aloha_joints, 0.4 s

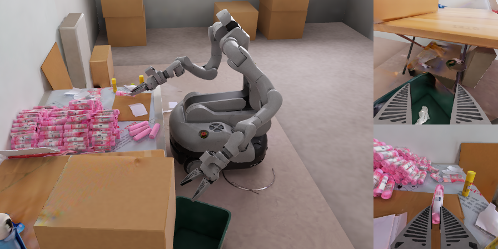R joints -52 -8 -27 -134 36 -59 -53, 571 -58 50, 88 2 -47, 2 -100 0, 19. L joints 99 33 -59 -97 -41 33 -24, 303 763 -39, 75 28 -59, 35 -94 -1, 103. Base. Camera 430 1846 1084, -9 -82 -56, -99 11 0
[1.723, 0.577, -1.031, -1.685, -0.723, 0.572, -0.427, 0.86, -0.906, -0.137, -0.474, -2.341, 0.636, -1.037, -0.929, 0.16, 0.000, 0.000, 0.000]

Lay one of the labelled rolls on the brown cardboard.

[1.723, 0.577, -1.031, -1.685, -0.723, 0.572, -0.427, 0.87, -0.966, -0.084, -0.467, -2.373, 0.505, -1.060, -0.845, 0.11, 0.000, 0.000, 0.001]
